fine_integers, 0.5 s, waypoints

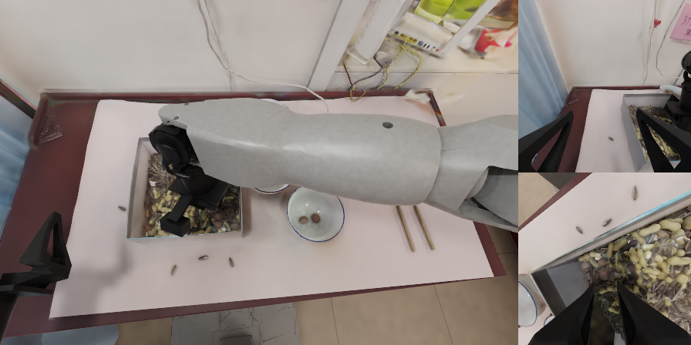R 431 50 88, -29 -13 -95, 38 89 -24, 32. L 378 295 244, 99 1 -14, 1 -100 0, 89. Camera 298 3 603, 38 -11 -92, -6 -99 10
43081,4963,8787,-6129,-28064,2823,3151,37769,29487,24425,-23702,-68,-20573,8898

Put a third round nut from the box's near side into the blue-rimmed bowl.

43331,4535,7433,-6279,-28094,2759,3265,37769,29513,24402,-23675,-46,-20583,8892
